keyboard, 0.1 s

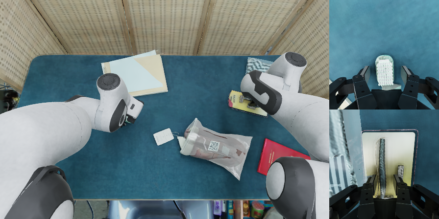R 425 845 379, 0 100 0, -26 0 -96, 31. L -164 843 292, 0 100 0, -42 0 -91, 57. Camera 871, 1 93 36, 100 -1 0

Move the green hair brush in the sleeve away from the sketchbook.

R> r1 x31 L> f3 x11
